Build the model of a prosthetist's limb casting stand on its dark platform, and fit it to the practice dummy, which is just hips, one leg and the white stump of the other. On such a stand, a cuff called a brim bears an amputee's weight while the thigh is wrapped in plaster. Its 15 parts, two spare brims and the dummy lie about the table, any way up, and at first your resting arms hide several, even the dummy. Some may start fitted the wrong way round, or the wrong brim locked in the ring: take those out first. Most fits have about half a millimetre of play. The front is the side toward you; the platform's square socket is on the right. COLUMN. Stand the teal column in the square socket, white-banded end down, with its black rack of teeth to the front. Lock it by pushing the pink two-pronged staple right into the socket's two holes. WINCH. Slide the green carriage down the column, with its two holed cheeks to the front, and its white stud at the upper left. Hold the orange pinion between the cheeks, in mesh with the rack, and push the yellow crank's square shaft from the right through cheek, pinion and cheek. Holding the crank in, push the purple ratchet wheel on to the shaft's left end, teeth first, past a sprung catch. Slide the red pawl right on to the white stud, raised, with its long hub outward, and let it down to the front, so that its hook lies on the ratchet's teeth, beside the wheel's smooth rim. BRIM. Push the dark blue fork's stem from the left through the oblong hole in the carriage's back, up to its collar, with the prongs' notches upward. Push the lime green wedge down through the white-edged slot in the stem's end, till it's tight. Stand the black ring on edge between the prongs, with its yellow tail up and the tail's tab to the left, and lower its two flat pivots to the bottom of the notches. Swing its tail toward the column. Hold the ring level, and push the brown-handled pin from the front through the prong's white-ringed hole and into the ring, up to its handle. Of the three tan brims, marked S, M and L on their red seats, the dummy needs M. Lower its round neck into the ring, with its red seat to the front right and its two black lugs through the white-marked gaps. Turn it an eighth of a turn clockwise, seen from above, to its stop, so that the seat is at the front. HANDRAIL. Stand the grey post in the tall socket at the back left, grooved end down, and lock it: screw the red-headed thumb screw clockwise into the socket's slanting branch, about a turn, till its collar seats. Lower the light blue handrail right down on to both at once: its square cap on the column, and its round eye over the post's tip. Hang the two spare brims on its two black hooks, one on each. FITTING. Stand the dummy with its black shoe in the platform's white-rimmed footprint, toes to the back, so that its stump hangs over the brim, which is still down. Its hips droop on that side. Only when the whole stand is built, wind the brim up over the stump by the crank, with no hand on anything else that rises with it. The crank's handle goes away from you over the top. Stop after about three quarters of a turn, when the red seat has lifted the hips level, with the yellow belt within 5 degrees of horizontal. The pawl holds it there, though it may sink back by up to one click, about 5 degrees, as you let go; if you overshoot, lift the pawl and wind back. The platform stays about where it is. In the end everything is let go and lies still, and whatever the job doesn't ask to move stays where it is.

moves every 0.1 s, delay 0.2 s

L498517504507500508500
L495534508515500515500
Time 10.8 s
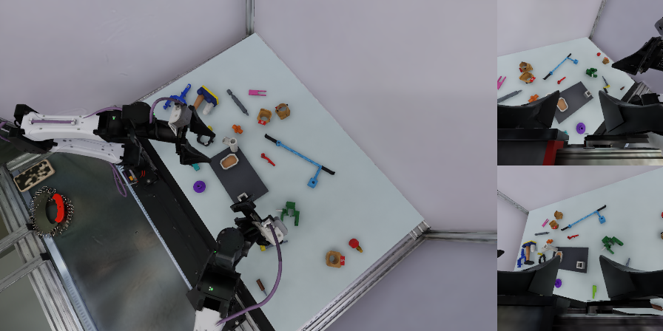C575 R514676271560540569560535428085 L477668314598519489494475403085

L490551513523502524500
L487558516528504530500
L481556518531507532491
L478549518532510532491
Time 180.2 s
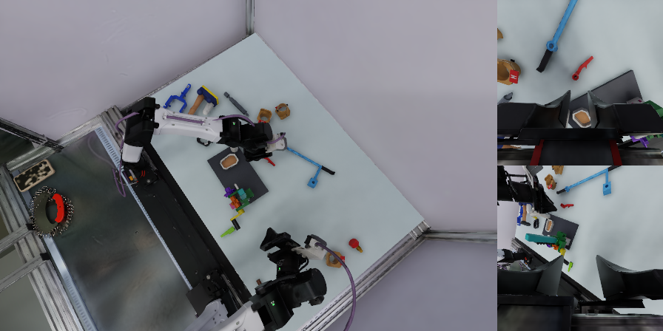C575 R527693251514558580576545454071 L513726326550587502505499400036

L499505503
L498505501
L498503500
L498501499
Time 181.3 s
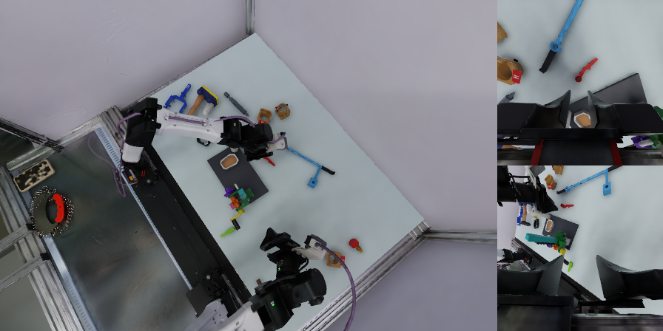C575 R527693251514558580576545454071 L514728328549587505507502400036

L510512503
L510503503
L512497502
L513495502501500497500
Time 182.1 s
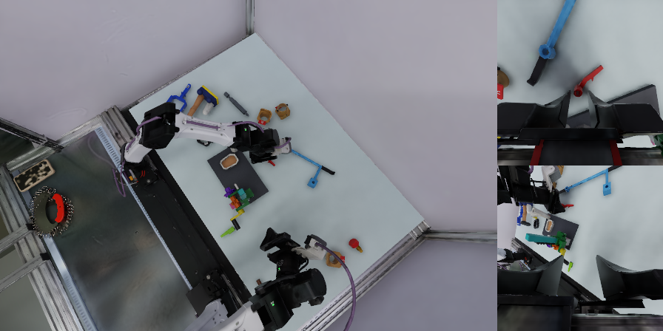C575 R527693251514558580576545454071 L517738328544590505508502400036

L509493502
L507494501
L504495501
L502497500
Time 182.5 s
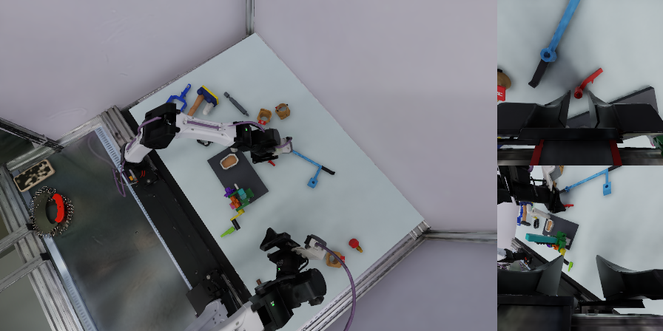C575 R527693251514558580576545454071 L518738328545589506508503400036

L501498501
hold
hold
hold
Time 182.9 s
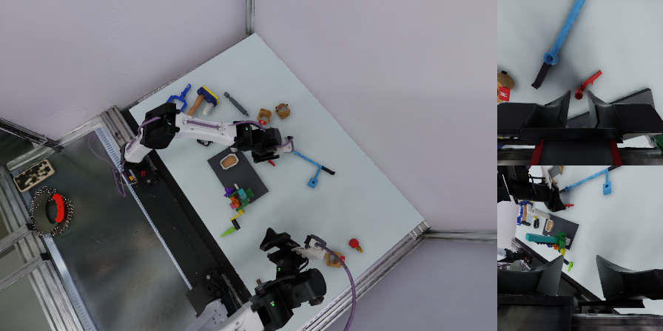C575 R527693251514558580576545454071 L519737329547588506508503400036

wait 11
L499500499500501500470
L499500499500501500470
L499500500500501500480
L499500500499500500491
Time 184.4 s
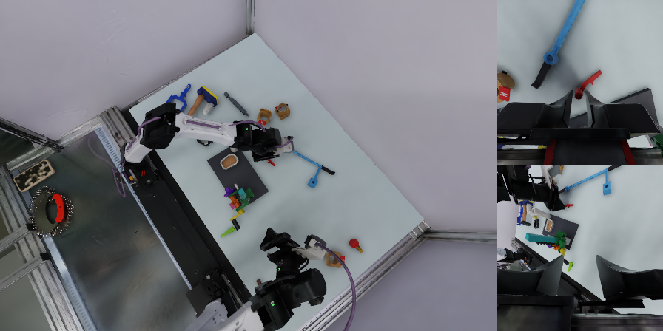C575 R527693251514558580576545454071 L519737329546588506508503400022

L499500500499500500491
L499500499500500500491
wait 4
L494491500500500502490
L489482500500501505490
L483461496502505505490
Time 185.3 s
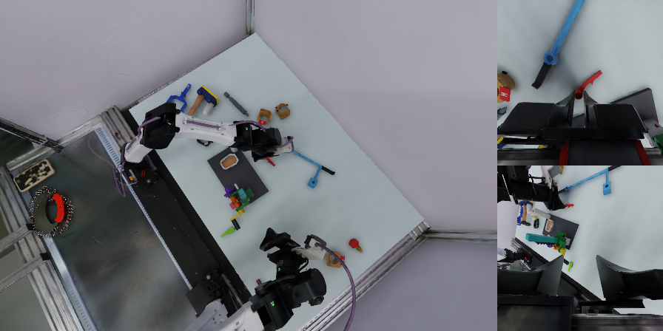C575 R527693251514558580576545454071 L519737329546588506507503400017

L477440492504510505490
L463434482505521503490
L452431474506531500490
L435448467502540502490
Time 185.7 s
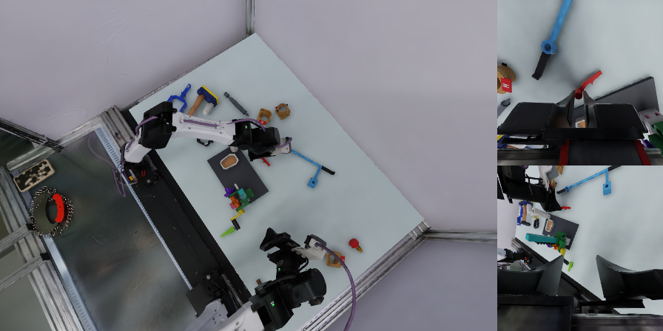C575 R527693251514558580576545454071 L514732328539592505503505400017

L420471464498546506490
L418488469493548508490
L418496472489549508490
L425494474487549503490
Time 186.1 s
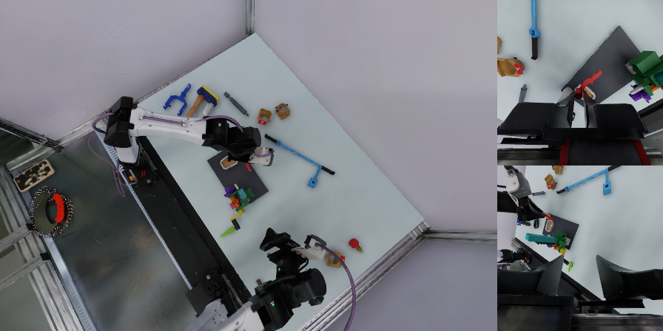C575 R527693251514558580576545454071 L495716320538592495468508406017

L429491475485550498490
L434496477487549493490
L438502477489548489490
L449518479492540489490
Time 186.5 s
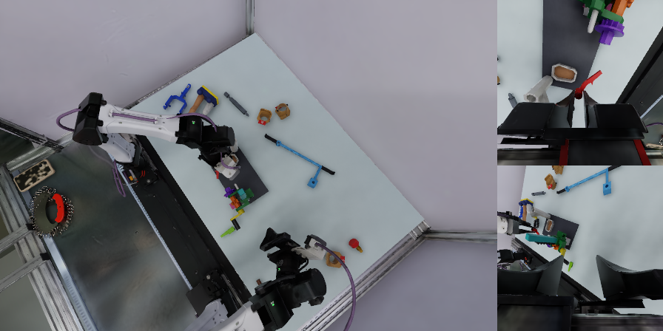C575 R527693251514558580576545454071 L472716314526593473430498428017

L459529482494533489490
L478533487495520492490
L492533490495511495490
L502525492495505497490
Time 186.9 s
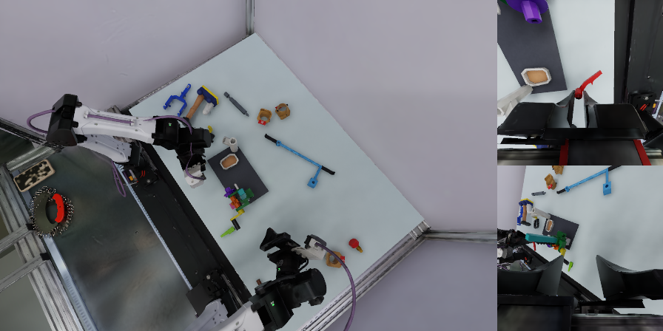C575 R527693251514558580576545454071 L453723311519590460409500458017

L502521492494502499490
L500515492494501501490
L499508492494501501490
L501502493495501500490
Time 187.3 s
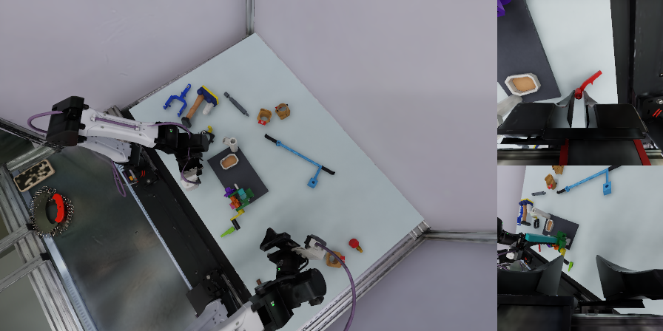C575 R527693251514558580576546454071 L451731310518589459407502464017

L501501493495501500490
L499501493495501501490
L498501493495501501490
L498501494495501502490
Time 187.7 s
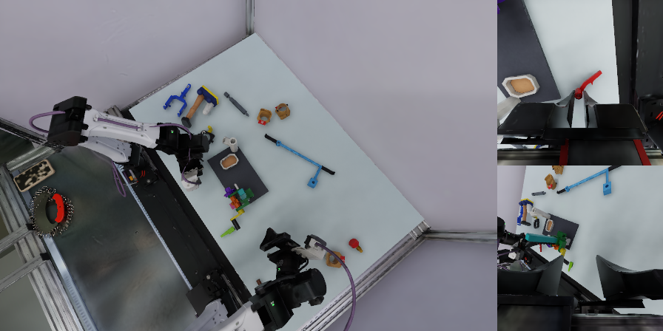C575 R527693251514558580576546454071 L451732310518589458407503464017

L498501496496500501490
L498501498
hold
hold
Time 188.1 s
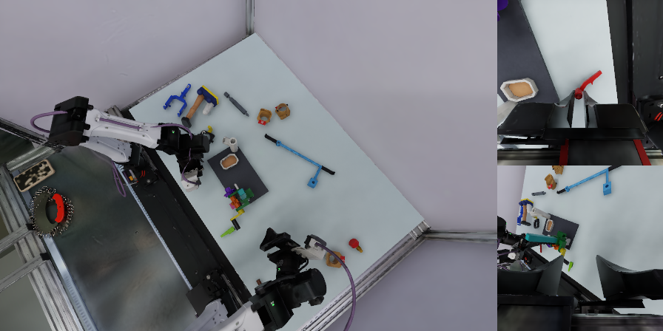C575 R527693251514558580576546454071 L451732308517588455406500465017

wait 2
L501502500
L501504500502500500490
L501506500
L501507500
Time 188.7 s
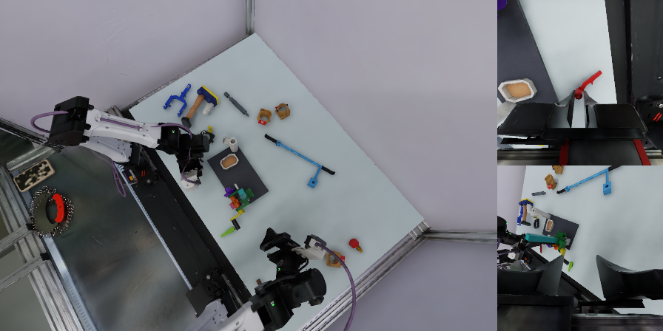C575 R527693251514558580576546454071 L451733308517587454406500465017

L500509500503499501490
L500510500503499501490
L500508501503499501490
L500506502503499501490
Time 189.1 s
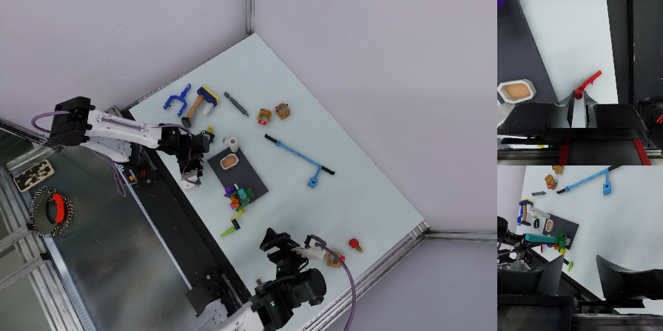C575 R527693251514558580576546454071 L451734308518587454407500465017

L500504502503499502490
L500504502503499502490
L499504502503499502490
L500503502503499501490
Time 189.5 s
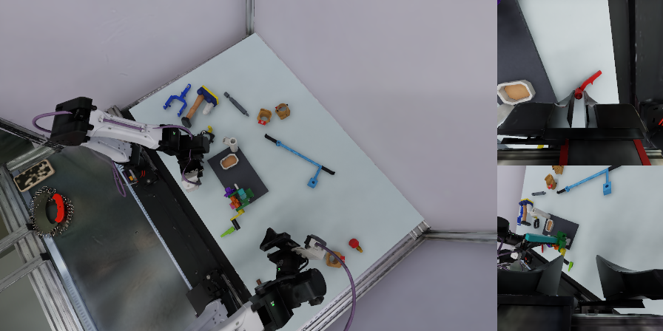C575 R527693251514558580576546454071 L451735308518587454407500465017

L500502502503499501490
L500501502
L500501502
hold
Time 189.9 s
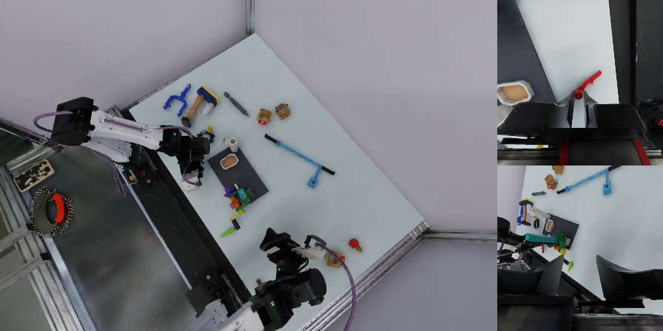C575 R527693251514558580576546454071 L451736308517588455407500464017

hold
hold
hold
hold
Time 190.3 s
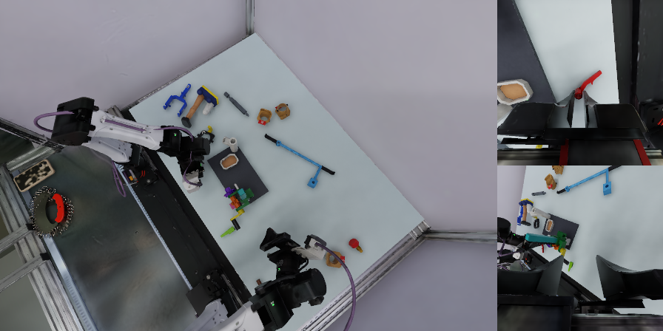C575 R527693251514558580576546454071 L451736309517589457407500464017

hold
L501499500500500500520
L501499500500500500520
L501499500500500500518
hold
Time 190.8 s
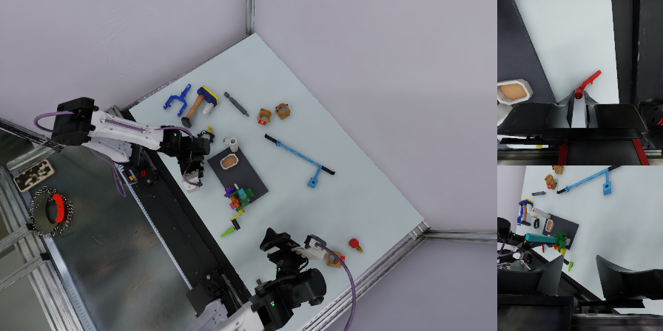C575 R527693251514558580576546454071 L451736309517589457407500464026

hold
hold
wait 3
L500493500504500501500
L499486500508500503500
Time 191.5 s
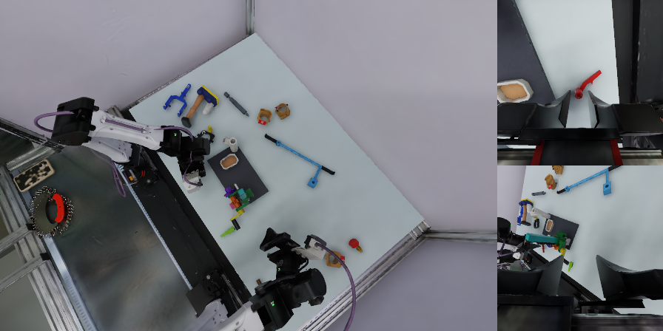C575 R527693251514558580576546454071 L451736309517589457407500464035

L499485500514500506500
L497487502520499508500
L494492505524497510500
L490497509526496513500
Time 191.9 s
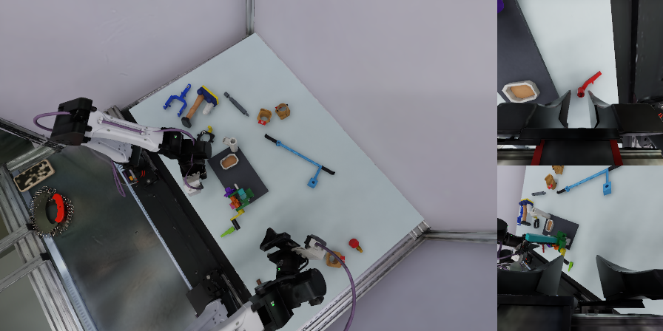C575 R527693251514558580576546454071 L453732307515592463406502466035

L490500512527495513500
L490500514528495512500
L491501514529496511500
L491501513529496511500
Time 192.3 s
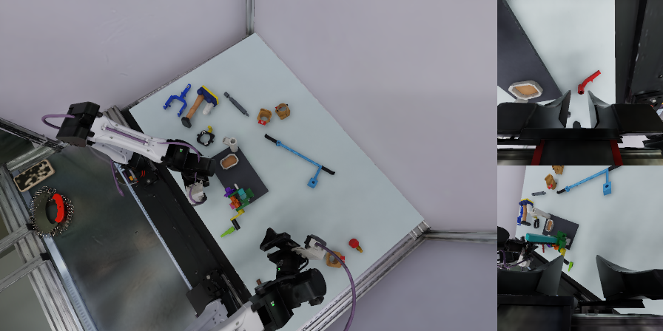C575 R527693251514558580576546454071 L453730306506599484406500467035

L492501514529496511500
L492500514529496510500
L492498514522497507500
L492496513515497505500
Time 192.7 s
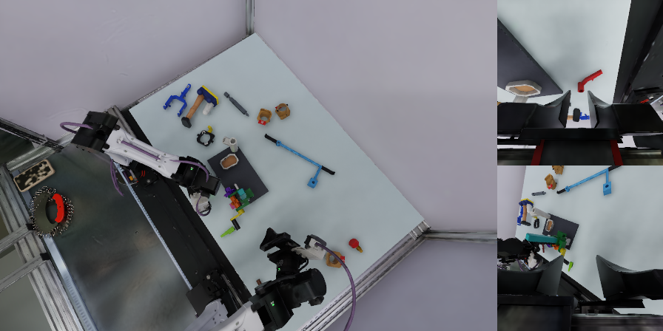C575 R527693251514558580576546454071 L453732306496600508406499466035

L492494513509498502500
L495494511506498501500
L495496509505499501500
L495496508504499501500
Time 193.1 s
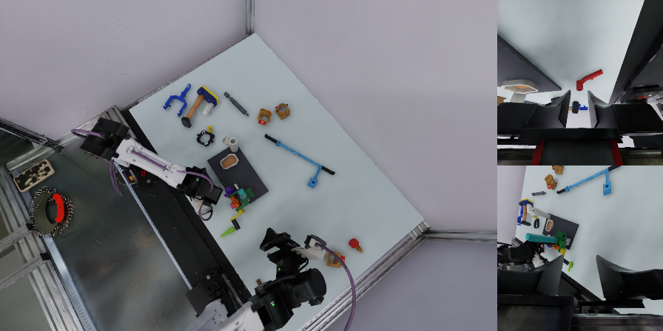C575 R527693251514558580576546454071 L452732307492598521406500465035

L496497507503500501500
L497498505
L498499503
L499499502
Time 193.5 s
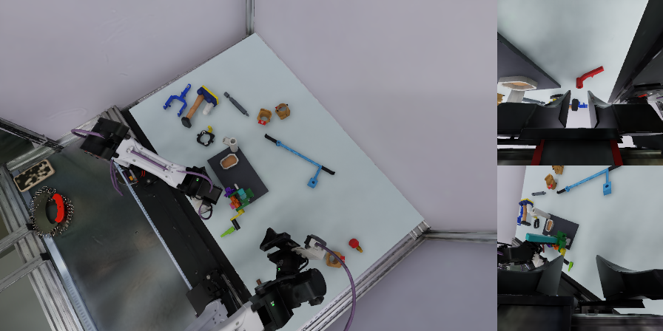C575 R527693251514558580576546454071 L451731308491597524406500465035

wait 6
L498511503499498500500
L497522505498496500500
L498523505498496500500
L501518501498497499500
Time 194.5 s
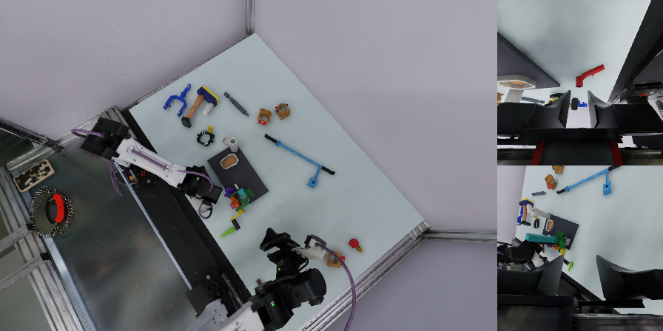C575 R527693251514558580576546454071 L450732310490596525407500464035

L505512497
L503511496
L501510497
L500509497
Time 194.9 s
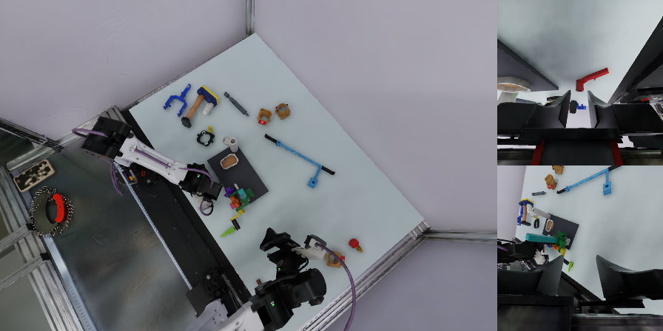C575 R527693251514558580576546454071 L450735311491597524408501461035

L499509498
L498508498
L498506498
L499503498
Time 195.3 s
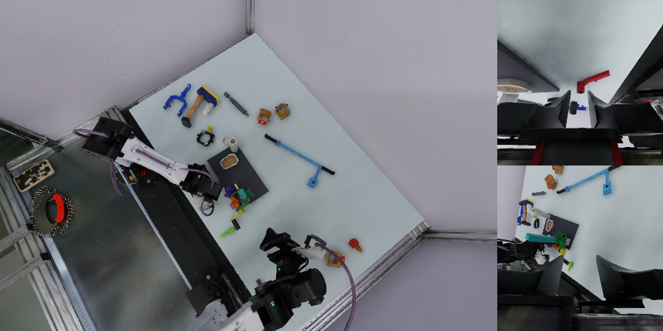C575 R527693251514558580576546454071 L451736311491597524408501461035

L500501498
hold
hold
hold
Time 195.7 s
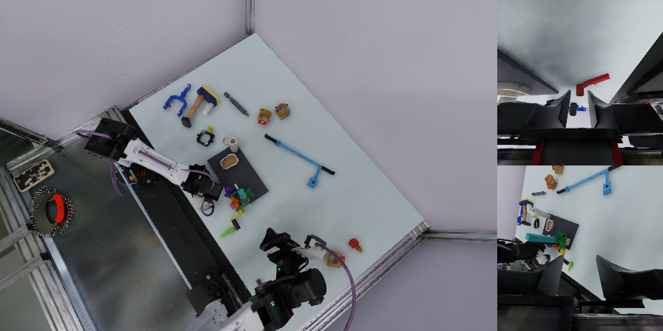C575 R527693251514558580576546454071 L450737311491597523408500461035

hold
L499500496
L498501493500501500500
L499501494
L499501495
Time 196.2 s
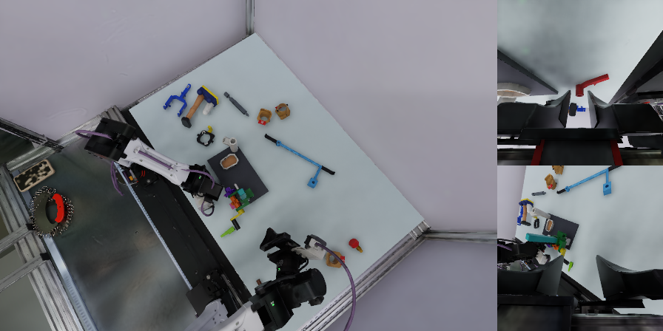C575 R527693251514558580576546454071 L450737311490597523408500460035

L500500497
hold
hold
L500500499500501500471
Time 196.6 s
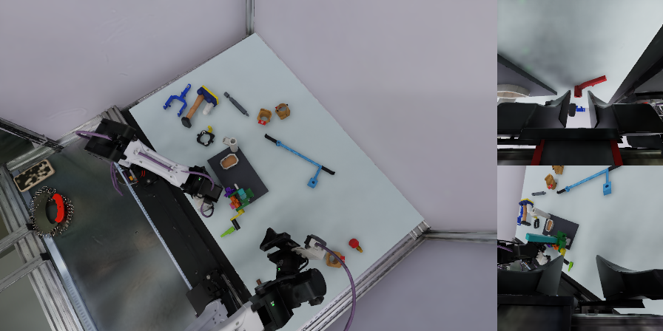C575 R527693251514558580576546454071 L450737310490597523408500461035

L501500499500501500471
L501500499500501500480
L501500499500501500491
L501499499500501500491
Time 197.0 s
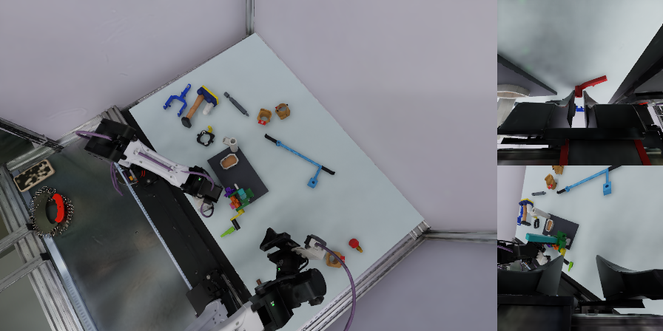C575 R527693251514558580576546454071 L450737310490597523408500461016

L501499500500501500491
L501499500
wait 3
L496487501501501502490
L491474502501502505490
L490458506494501503490
L492444510486500499490
L496448504472500490490
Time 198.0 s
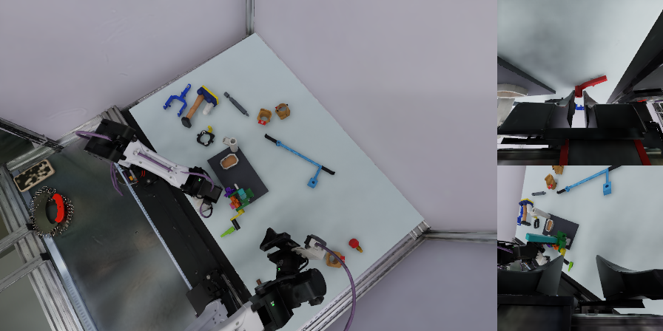C575 R527693251514558580576546454071 L449736310487596524408497462016

L499457497461500484490
L504469481456503481490
L505478468455506482490
L518476456455508479490
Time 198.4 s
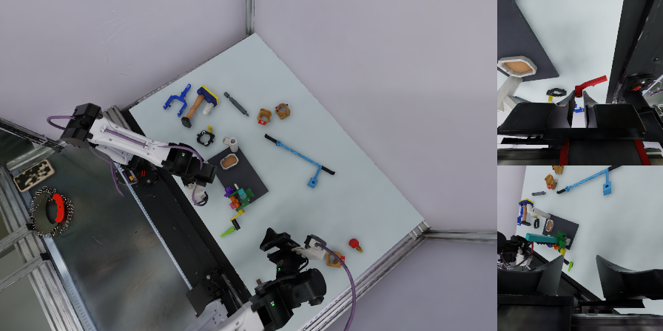C575 R527693251514558580576546454071 L448721312498600500409498460016

L527471450455508476490
L537462450455508473490
L543455452455507470490
L549452459456507469490
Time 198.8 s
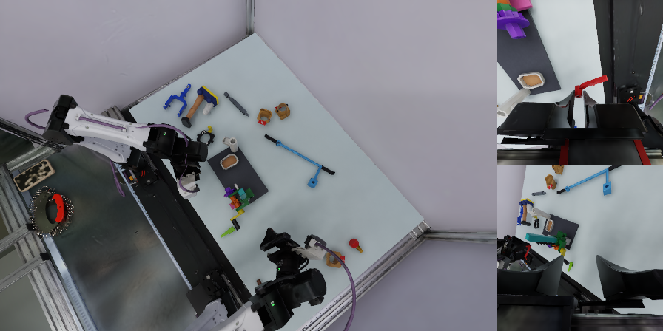C575 R527693251514558580576546454071 L451715303513591462407498463016

L552451466458506468490
L553456479463504470490
L553463489467503471490
L550477502472500476490
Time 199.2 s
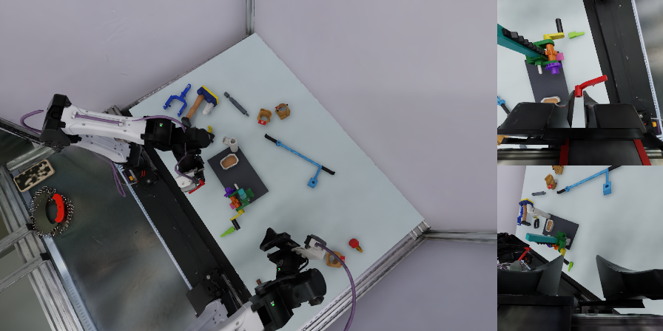C575 R527693251514558580576546454071 L463706294531566432407507464016

L547490512476498480490
L541500520481496483490
L536506525485494484490
L528512525488493487490
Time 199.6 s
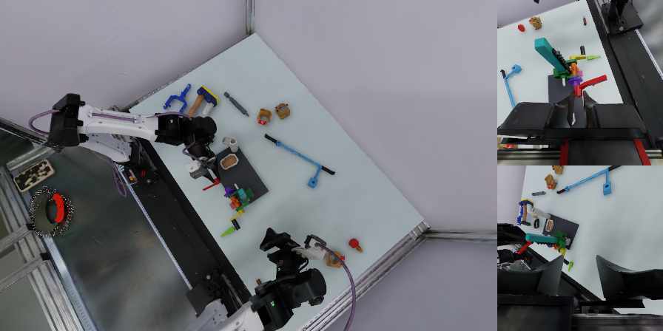C575 R527693251514558580576546454071 L477704295544542420410514458016

L522516524490493489490
L517513509493496492490
L514508494495500494490
L512499484496502495490
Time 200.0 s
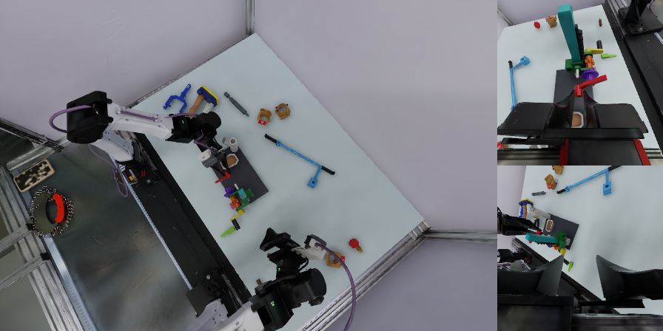C575 R527693251514558580576546454071 L484714303553532422416512448017

L510495480497503495490
L506494486498502496490
L505494495499500497490
L504495501499499497490
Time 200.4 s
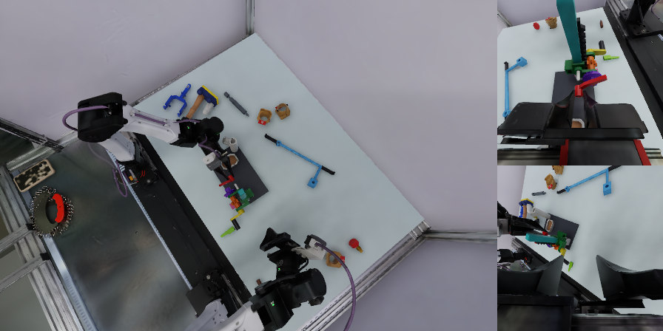C575 R527693251514558580576546454071 L487717299552528420415512449017

L503496503499498497490
L503496503499498497490
L503496503500498497490
L502497503
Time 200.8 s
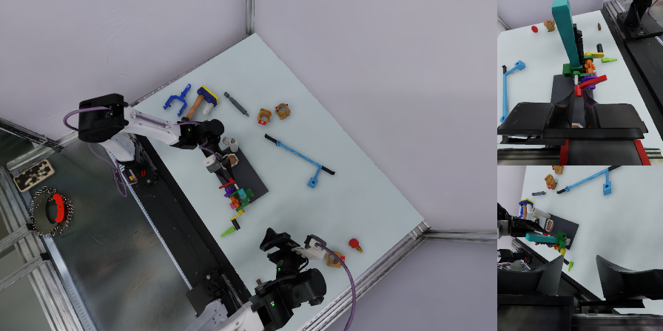C575 R527693251514558580576546454071 L487716297551527419414512450017

L502497503
L501498502
L501499502
L501499502
